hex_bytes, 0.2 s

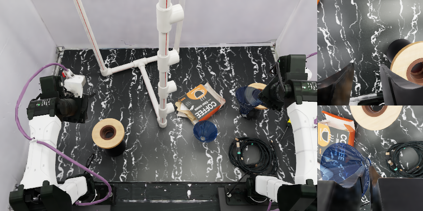R 337 714 435, 14 83 54, 75 26 -60, 5. L -303 785 421, 10 83 54, 98 0 -17, 40. Camera 976, -2 86 50, 100 2 0

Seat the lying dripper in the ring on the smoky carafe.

8EC8668A082489B893FFF8008008008008008008E0
